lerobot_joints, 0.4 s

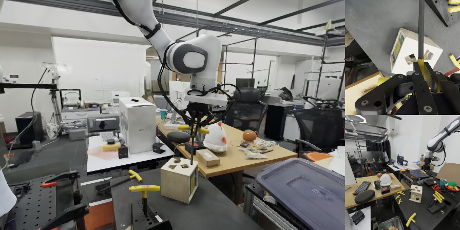R joints -21 25 11 -108 6 131 -65, 619 -75 342, -1 19 -98, -76 64 13, 11. Camera 183 -544 547, 57 80 -21, 82 -58 0
{"j1.pos": -20.6, "j2.pos": 25.3, "j3.pos": 11.5, "j4.pos": -108.0, "j5.pos": 5.7, "j6.pos": 130.7, "j7.pos": -65.1, "grip.pos": 13}

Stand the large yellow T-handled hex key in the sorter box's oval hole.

{"j1.pos": -34.2, "j2.pos": 25.9, "j3.pos": 25.9, "j4.pos": -111.7, "j5.pos": 34.9, "j6.pos": 132.5, "j7.pos": -99.8, "grip.pos": 0}
